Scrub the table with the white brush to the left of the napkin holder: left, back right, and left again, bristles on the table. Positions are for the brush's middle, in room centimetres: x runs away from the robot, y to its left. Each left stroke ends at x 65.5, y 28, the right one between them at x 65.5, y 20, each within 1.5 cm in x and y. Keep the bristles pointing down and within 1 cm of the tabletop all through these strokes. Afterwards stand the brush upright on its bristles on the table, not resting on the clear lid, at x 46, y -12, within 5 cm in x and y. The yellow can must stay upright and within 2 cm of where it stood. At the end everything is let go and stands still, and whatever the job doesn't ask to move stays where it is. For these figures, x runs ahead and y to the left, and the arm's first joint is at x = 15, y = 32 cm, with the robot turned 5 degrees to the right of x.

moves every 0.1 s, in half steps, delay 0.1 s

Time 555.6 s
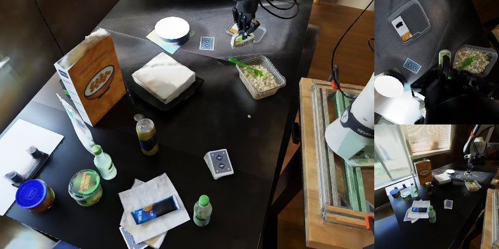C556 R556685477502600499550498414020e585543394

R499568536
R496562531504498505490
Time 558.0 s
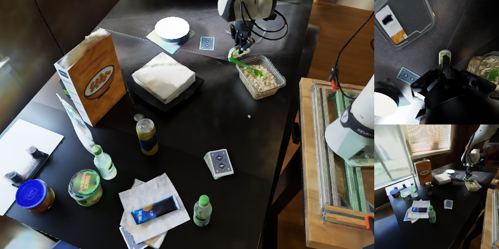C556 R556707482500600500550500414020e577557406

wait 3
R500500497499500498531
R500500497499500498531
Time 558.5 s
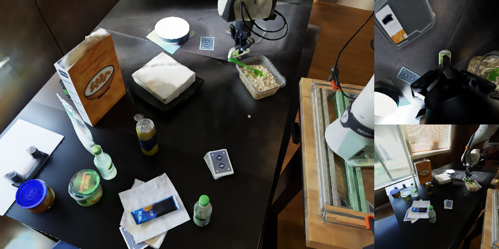C556 R556707482500600500551500414020e577557406

R500500497499500498530
R500500497499500498521
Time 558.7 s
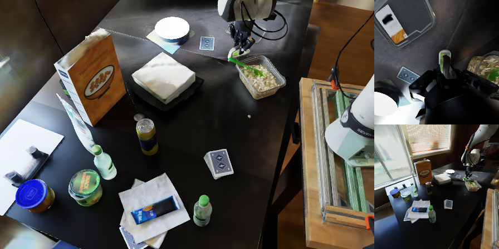C556 R556707482500600500551500414034e577557406

R502500499499500498512
hold
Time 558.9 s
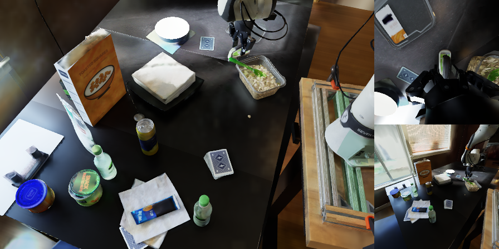C556 R556707482500600500551500414049e577557406

hold
hold
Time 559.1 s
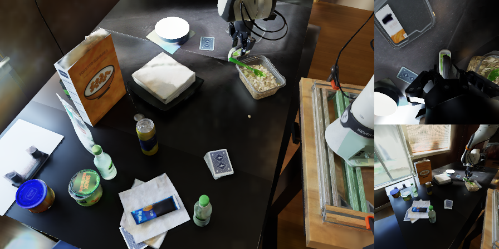C556 R556707482500600500551500414050e577557405

hold
hold
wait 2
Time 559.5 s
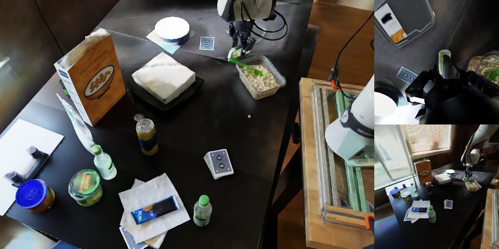C556 R556707482500600500551500414050e577557405

hold
R501480502
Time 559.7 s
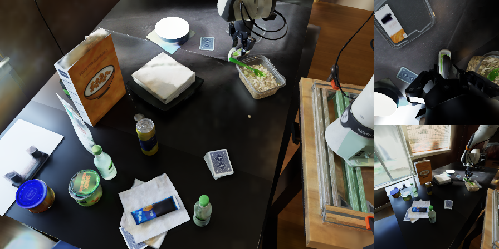C556 R556707482500600500551500414050e577557405

R501460502
R500422500500500500520
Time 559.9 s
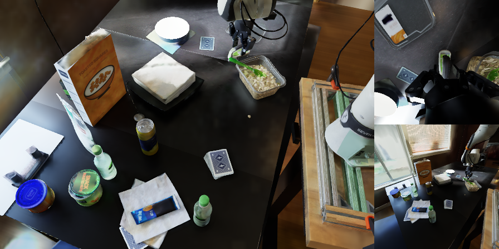C556 R557706483501600500551500414050e577557405

R498386494500502503520
R497360490500502503531
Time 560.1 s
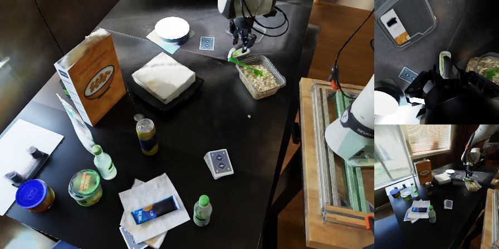C556 R557702484502600500551499414058e577555404

R500346483498502504522
R504386475498502504513
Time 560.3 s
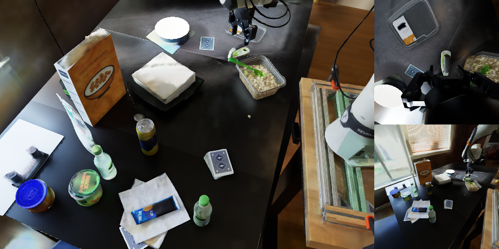C556 R556693486502600501551500414076e580551401

R506430468
R509472466
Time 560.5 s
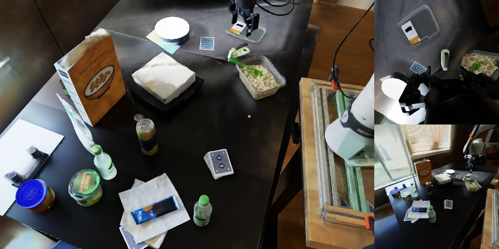C556 R555684486501600501551500414084e583546397

R510494470
R508500474
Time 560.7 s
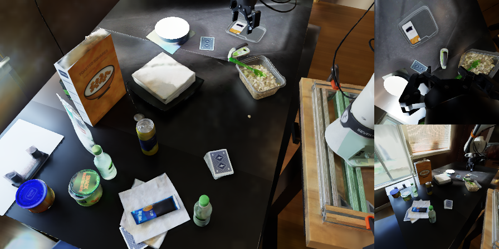C556 R556682485501600500551500414084e585544396

R506496481
R504494485
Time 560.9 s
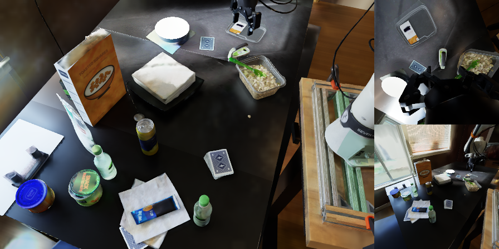C556 R556683484501600500551499414084e585544396

R501490492
R499492496
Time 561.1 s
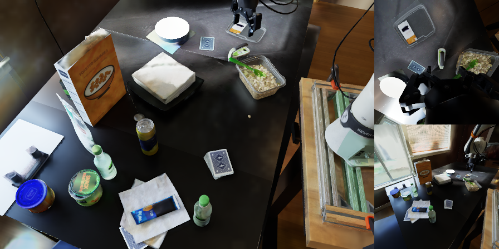C556 R557682483501600499551499414084e586544396

R497494500
hold
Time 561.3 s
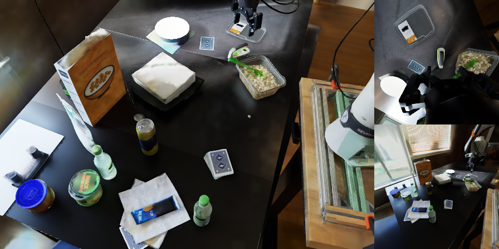C556 R557681482501600499551499414084e587543395

R497502502
R498504504
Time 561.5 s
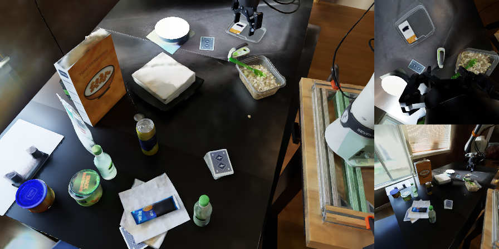C556 R557681482500600500551500414084e587542395

R500504503
R501504504
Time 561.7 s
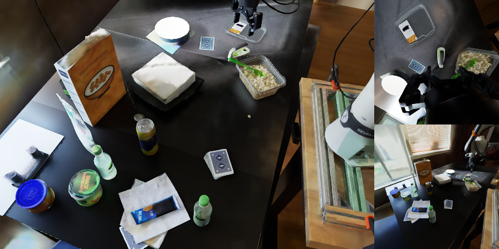C556 R556681482500600500551500414084e587542395

R501504504
R501504504
R501504504
R501504504
R501504504
R501504504
R501504504
R500502503
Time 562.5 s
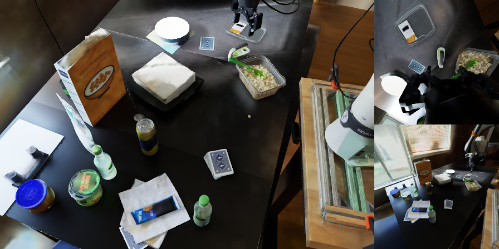C556 R557681482500600500551500414084e587543395

hold
hold
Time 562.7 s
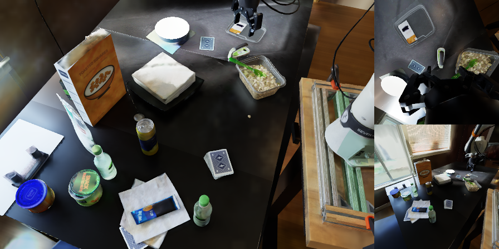C556 R557682482500600500551500414084e587543395

R498498504
R498498504
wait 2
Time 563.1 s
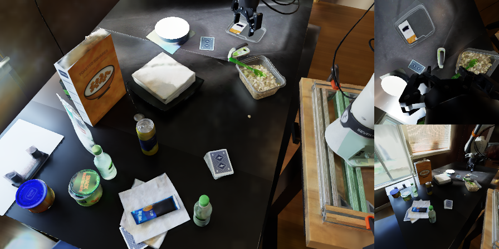C556 R557682482500600500551500414084e587543395

hold
hold
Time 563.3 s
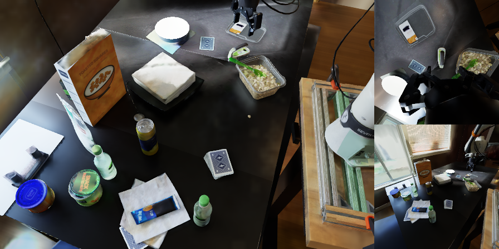C556 R556681482500600500551500414084e587543395

hold
hold
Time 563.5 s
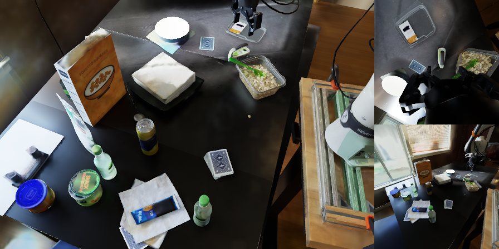C556 R556681483500600500551500414084e587543395

hold
hold
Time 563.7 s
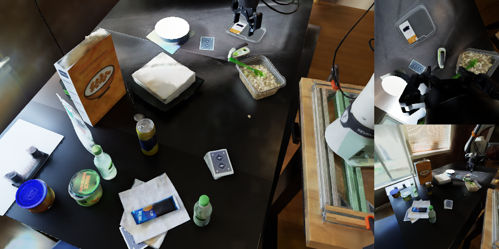C556 R556682483500600500551500414084e587543395

hold
hold
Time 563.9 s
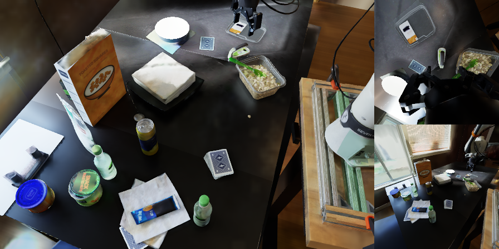C556 R556682483500600500551500414084e587543395

done
